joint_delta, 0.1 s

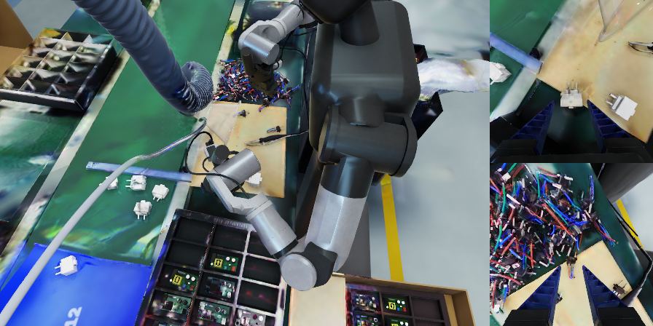R joints -32 -62 45 -126 -56 102 90, 218 -286 50, -14 -27 -95, -89 46 0, 44. L joints -9 39 -20 -128 42 81 103, 306 128 53, 27 -39 -88, -82 -57 0, 68. Camera 141 579 916, 10 -53 -84, -98 -19 0

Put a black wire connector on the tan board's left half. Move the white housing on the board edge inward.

R504509521527521478495501 L505492485528487476516499
